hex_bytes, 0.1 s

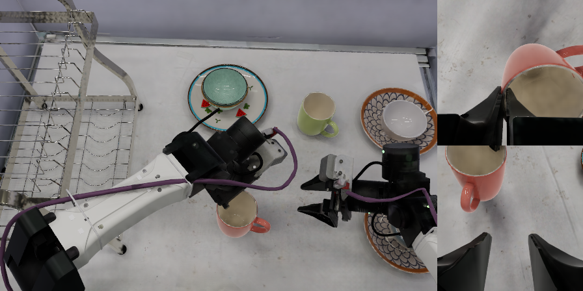R 178 727 238, -88 41 23, 23 -5 97, 43. L 28 758 255, 34 92 18, 56 -5 -82, 5. Camera 908, 1 90 43, 100 -1 0

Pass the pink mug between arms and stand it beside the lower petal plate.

8077DF8088137F17FC85681B80B80480E7FD7E6FFF
